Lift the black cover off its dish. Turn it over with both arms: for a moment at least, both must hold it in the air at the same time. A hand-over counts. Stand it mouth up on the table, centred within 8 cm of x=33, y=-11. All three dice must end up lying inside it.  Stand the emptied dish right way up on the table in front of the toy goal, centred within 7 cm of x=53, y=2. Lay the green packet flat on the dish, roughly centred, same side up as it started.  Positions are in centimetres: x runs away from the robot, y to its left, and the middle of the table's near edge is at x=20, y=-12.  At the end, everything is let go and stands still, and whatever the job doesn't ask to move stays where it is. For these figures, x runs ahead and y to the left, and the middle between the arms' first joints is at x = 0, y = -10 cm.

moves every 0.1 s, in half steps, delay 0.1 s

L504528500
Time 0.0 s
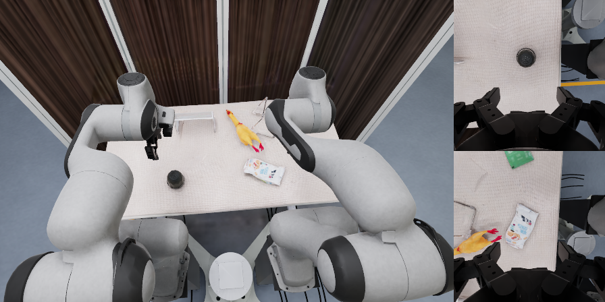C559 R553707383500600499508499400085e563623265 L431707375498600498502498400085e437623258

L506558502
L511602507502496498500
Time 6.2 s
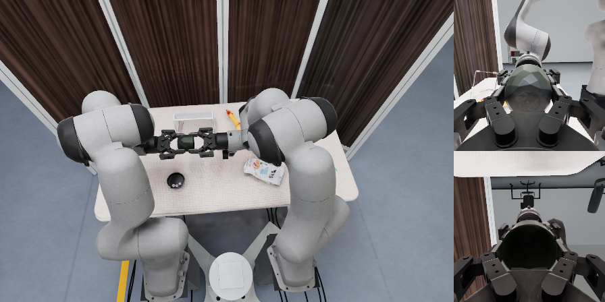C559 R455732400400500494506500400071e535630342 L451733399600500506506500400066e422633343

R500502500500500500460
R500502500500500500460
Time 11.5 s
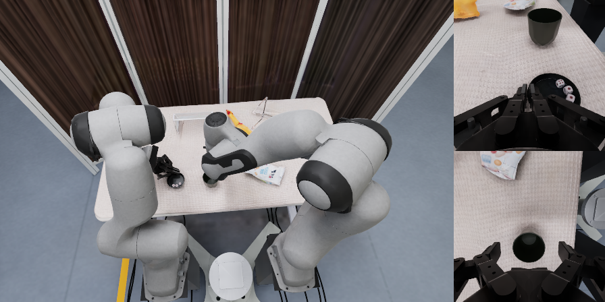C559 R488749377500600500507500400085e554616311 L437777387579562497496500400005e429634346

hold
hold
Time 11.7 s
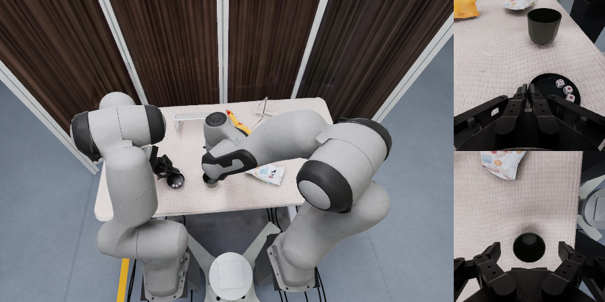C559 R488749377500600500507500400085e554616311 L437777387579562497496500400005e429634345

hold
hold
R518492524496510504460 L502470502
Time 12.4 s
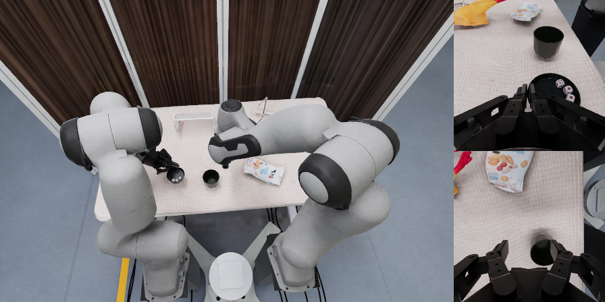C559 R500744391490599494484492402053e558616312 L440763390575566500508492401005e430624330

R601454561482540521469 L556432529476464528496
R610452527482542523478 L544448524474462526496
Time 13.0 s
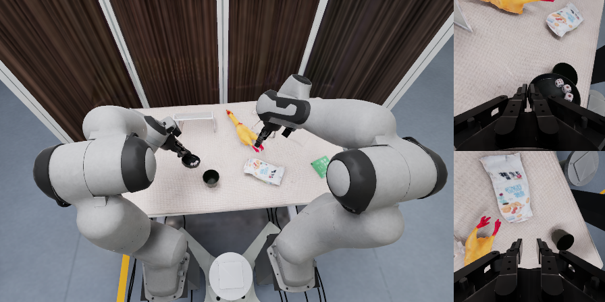C559 R532731397464593487447469421022e573616302 L454749396554584505548475416004e432616308

R583470449489530515500 L531500493474462526496
R555480465493520509500 L529500488474462526496
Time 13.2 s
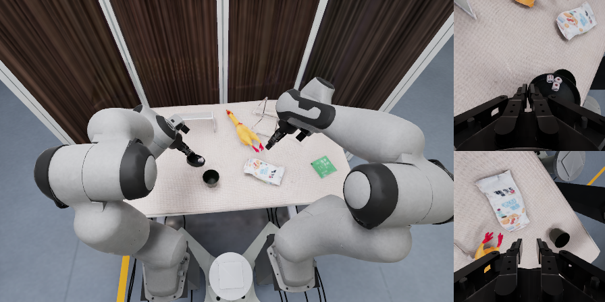C559 R544727391456589488439460432022e580618291 L458749395543590503565471430004e433616305

R536486473495512508500 L527500484476462528496
R513494487498506504500 L526502476476464528496
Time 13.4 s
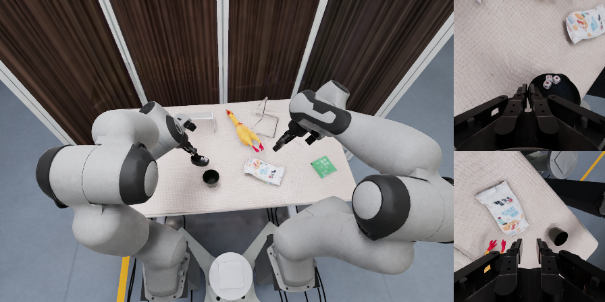C559 R548725389453588489437458435022e581619287 L460749394536593500574471439004e434616304

R502498494 L522500472476462528496
R496498498 L517502459474462526496
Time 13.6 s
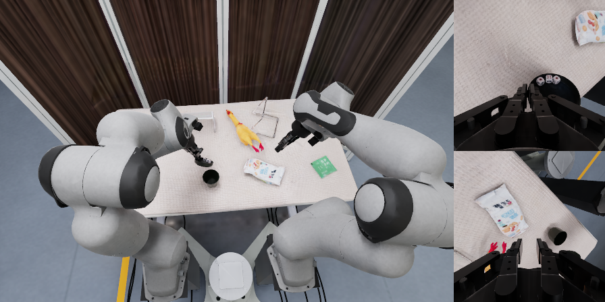C559 R549725388452587489436457436022e582619286 L464750391525597495587475457004e435615303

L516504451474462528496
L514506451474462526496
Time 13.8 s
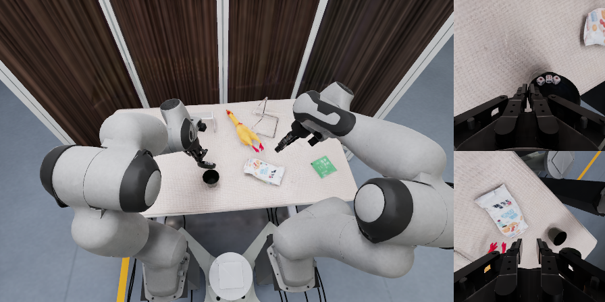C559 R549725388452587489436457436022e582619286 L465750387519598490592479468004e436615302

L512506453474464526496
L508506456476466524496
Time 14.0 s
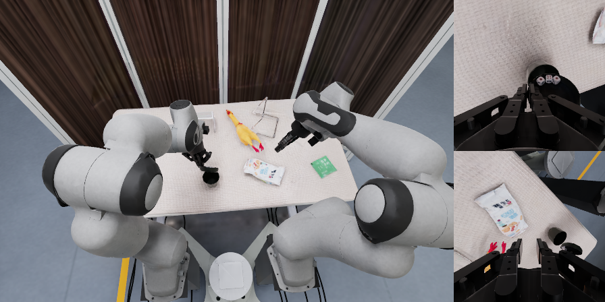C559 R549725388452587489436457436022e582619286 L467751380511598481598487487004e437615302

L508508456478468524496
L507506466485476517496
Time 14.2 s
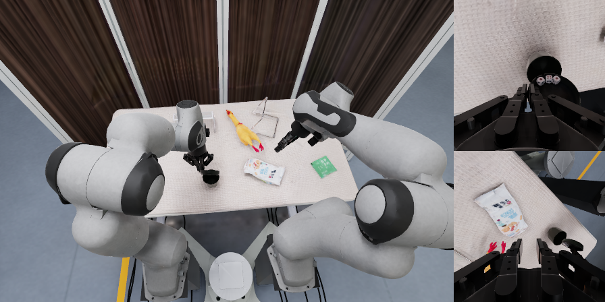C559 R549725388452587489436457436022e582619286 L468751376506597475600493497004e438616303

L504504476489486511496
L501502494496494506496
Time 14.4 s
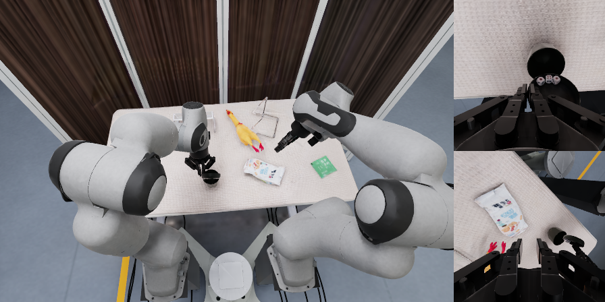C559 R549725388452587489436457436022e582619285 L468752372503595470600499506004e439616303

hold
L502502504
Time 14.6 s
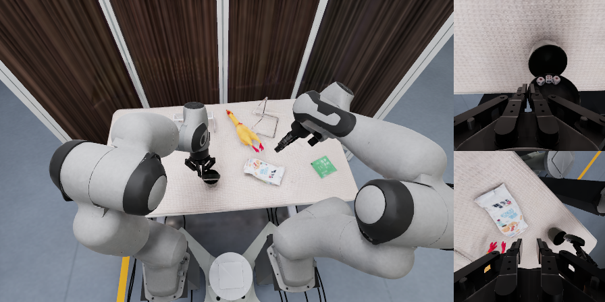C559 R549725388452587489436457436022e582619285 L468752372502595469600500506004e439616303

hold
hold
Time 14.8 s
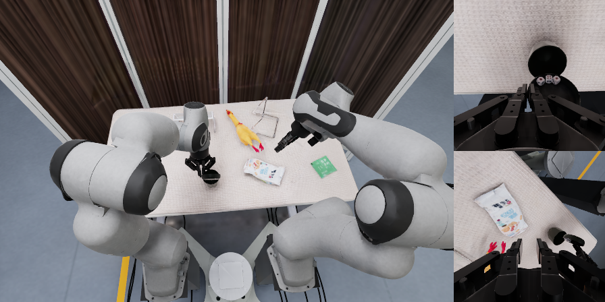C559 R549725388452587489436457436022e582619285 L468752372502595469600501506004e439616304

L501510510488500499496
L500520518476500498496
L500528528464500497496
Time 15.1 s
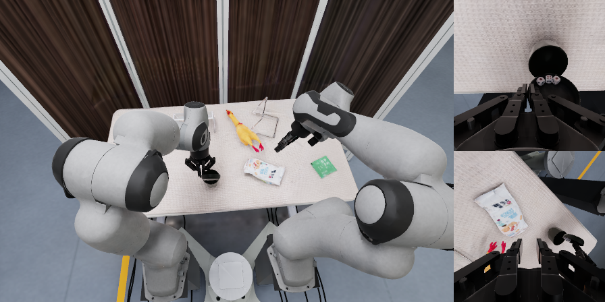C559 R549725388452587489436457436022e582619285 L468753372502593465600501506004e440617308

L499528530464500495496
L502518524466500495496
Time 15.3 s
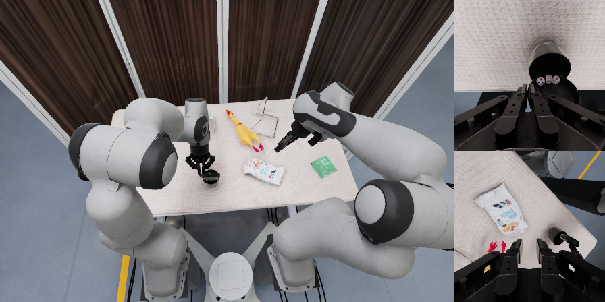C559 R549725388452587489436457436022e582619285 L468757375502588453600501506004e442620319

L502514522468500497496
L501508514468500497496
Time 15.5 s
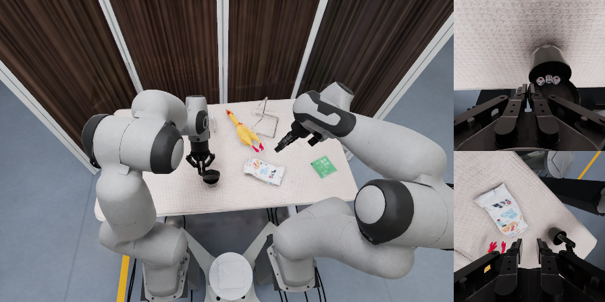C559 R549725388452587489436457436022e582619285 L468759377503582443600500506004e444624329

L501504510468500497496
L501500508470500497496
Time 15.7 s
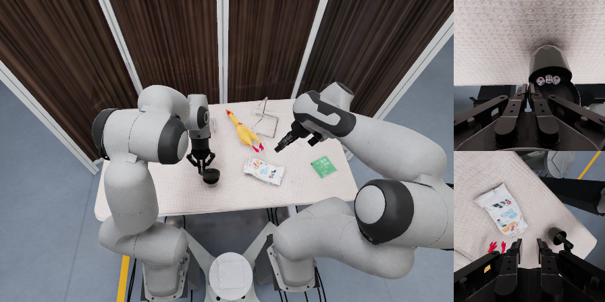C559 R549725388452587489436457436022e582619285 L468760378504575434600501506004e445628336

L501498508470500497496
L503502510470500497496
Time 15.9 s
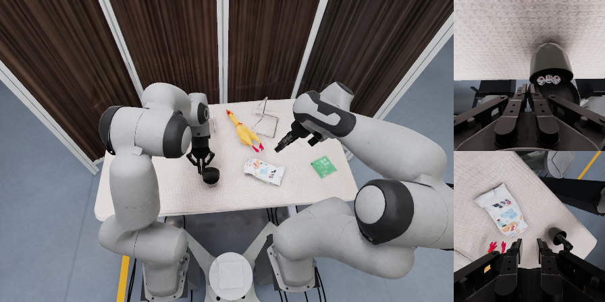C559 R549725388452587489436457436022e582619285 L468760378504565424600501506004e446634344

L501502510470498497496
L501500510476500496496
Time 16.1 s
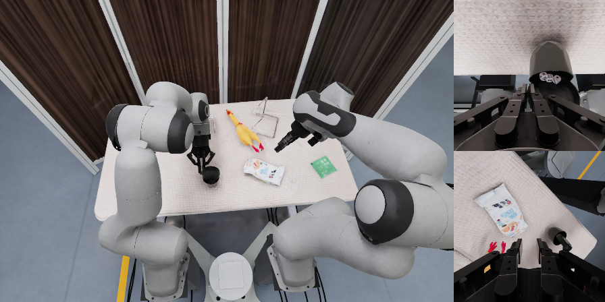C559 R549725388452587489436457436022e582619285 L467761379505559419600501506004e446638348

L501498508480500496496
L502496504490500499496
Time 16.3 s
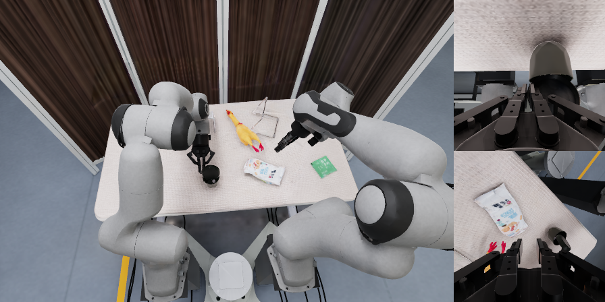C559 R549725388452587489436457436022e582619285 L467761380505552415600500506004e447643353

L504498502
L504496500
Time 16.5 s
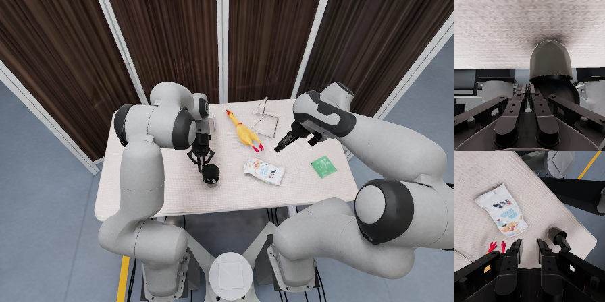C559 R549725388452587489436457436022e582619285 L467761380505549413600500506004e447645355

L502496498
hold
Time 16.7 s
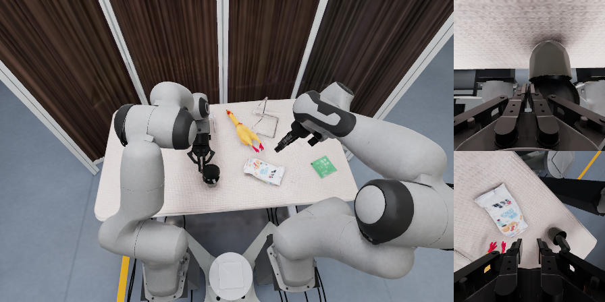C559 R549725388452587489436457436022e582619285 L467761380505549413600500506004e447645355

hold
hold
hold
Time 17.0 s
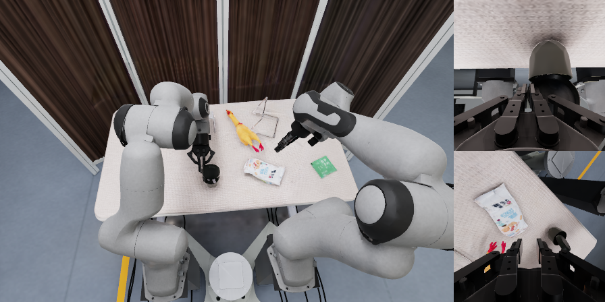C559 R549725388452587489436457436022e582619285 L468761380505549413600500506004e447644354

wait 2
L501482494516500501496
L501462488532500503496
L494440481554502501496
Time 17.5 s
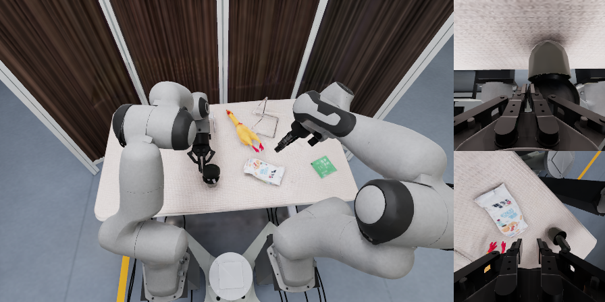C559 R549725388452587489436457436022e582619285 L468759380506555417600500507004e446640350

L484438481562504499496
L450478504561514487496
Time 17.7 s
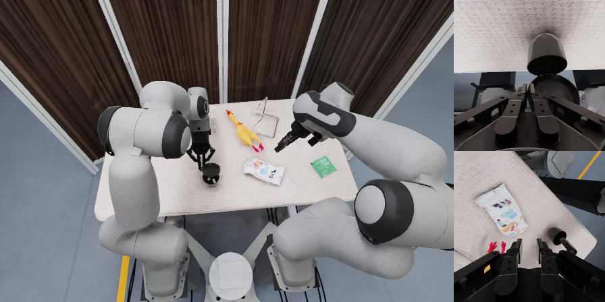C559 R549725388452587489436457436022e582619285 L467750379505576435600498505004e444626332

L424512526554524478496
L413538553552528474496
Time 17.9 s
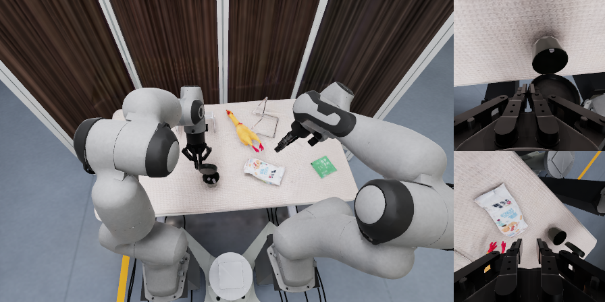C559 R549725388452587489436457436022e582619285 L460750381506587451599490496004e440620321

L423534554552528474496
L445524554554528474496
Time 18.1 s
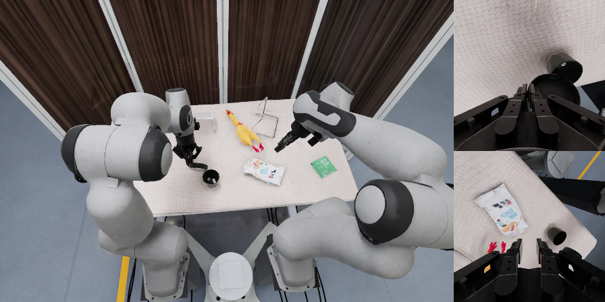C559 R549725388452587489436457436022e582619285 L453753386509592463598485486004e438619318

L455524556555528473496
L466530565555530473496
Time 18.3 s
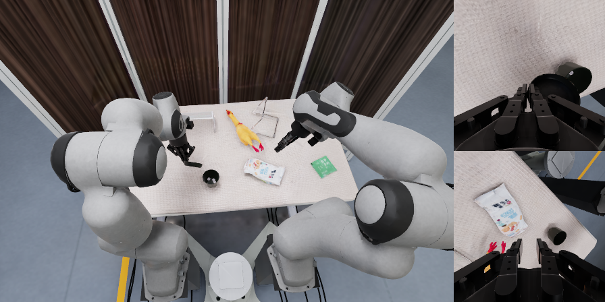C559 R549725388452587489436457436022e582619285 L447756394517597485593479469004e436618314

L481526563548528474496
L492518544529516484496
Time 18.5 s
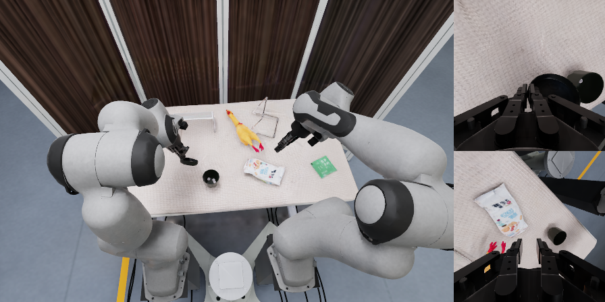C559 R549725388452587489436457436022e582619285 L444758398523597497588478459004e435618314

L496516542527514486496
L499508532521512490496
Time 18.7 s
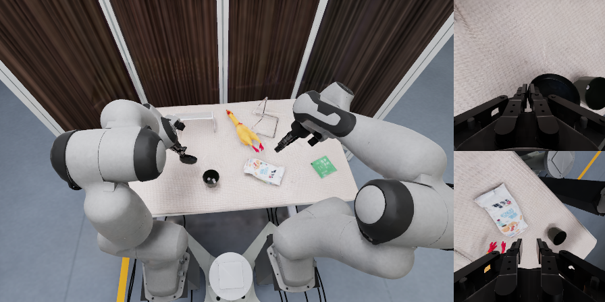C559 R549725388452587489436457436022e582619285 L444760403529595507584478450004e435619317

L501512540527514484496
L499512530521514490496
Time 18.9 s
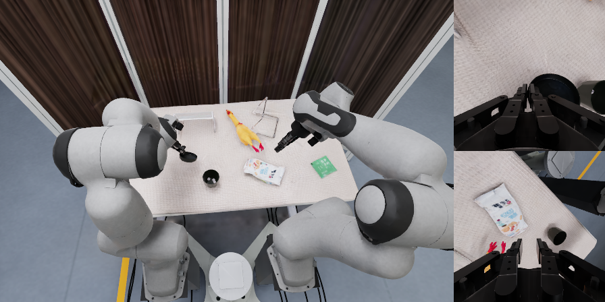C559 R549725388452587489436457436022e582619285 L443760406533593512581478446004e435619319

L506512549529514486496
L507514535523512490496
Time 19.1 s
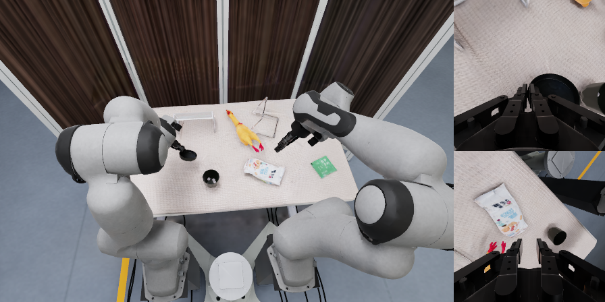C559 R549725388452587489436457436022e582619285 L443761409538591519577480440004e435620322

L512516549529514484496
L507512535521514488496
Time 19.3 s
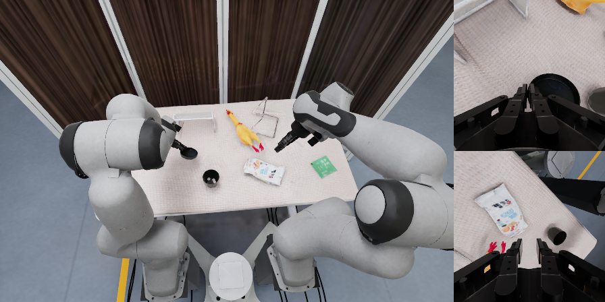C559 R549725388452587489436457436022e582619285 L445763414544586526572483433004e435622326

L519512558534516483496
L519510542525514488496
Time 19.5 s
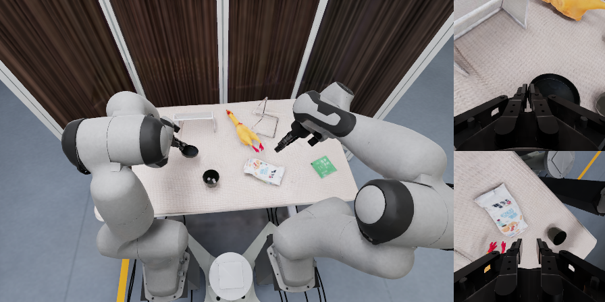C559 R549725388452587489436457436022e582619285 L445764417548582530569485429004e434623329

L531516565536516481496
L531530565538522483496
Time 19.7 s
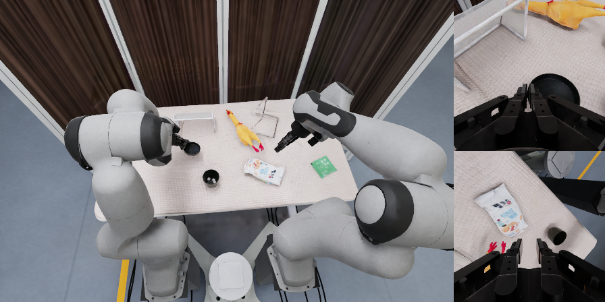C559 R549725388452587489436457436022e582619285 L448765422554576536565489424004e433626334

L534538573542520479496
L517554536519510490496
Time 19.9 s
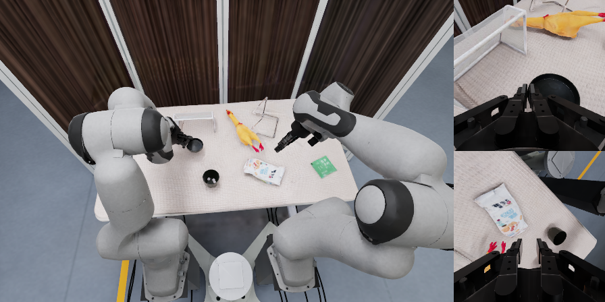C559 R549725388452587489436457436022e582619285 L452769430564564542556498417004e431632342

L509548515506502495496
L500532504
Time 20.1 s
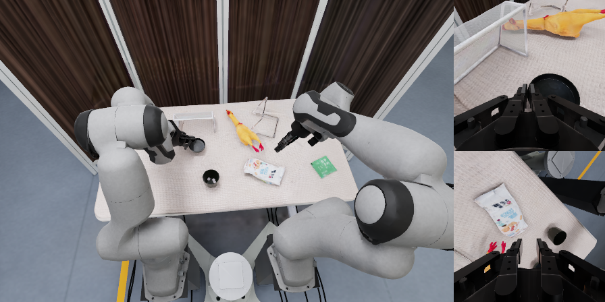C559 R549725388452587489436457436022e582619285 L453773432566562543556499417004e430635346

L502522504
L500510504
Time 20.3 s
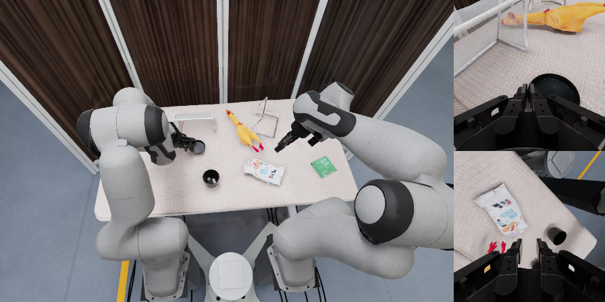C559 R549725388452587489436457436022e582619285 L453777432566562543556499417004e429637349

L500504504
hold
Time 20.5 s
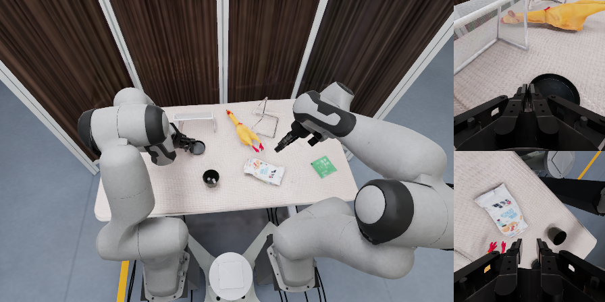C559 R549725388452587489436457436022e582619285 L453777432566562543556499417004e429638349

hold
hold
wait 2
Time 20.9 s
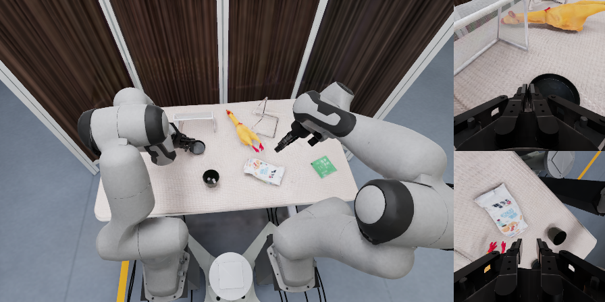C559 R549725388452587489436457436022e582619285 L453777432566562544556499417004e429638349

hold
hold
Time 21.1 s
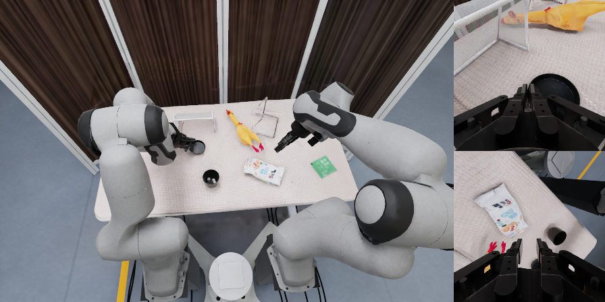C559 R549725388452587489436457436022e582619285 L453777432566561544556499417004e429638349

hold
R523512516498508504500 L500500500500500500518
R545522532496518506500 L500500500500500500518
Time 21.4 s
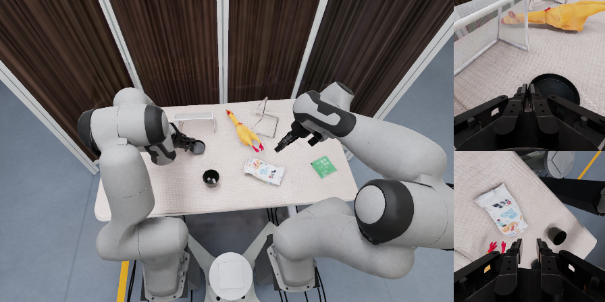C559 R549725388452587489436456437022e581619286 L453777432566561544556499417005e429638349

R582540553493530511500 L496470496500500500516
R591546560491538515500 L493442493500500500507
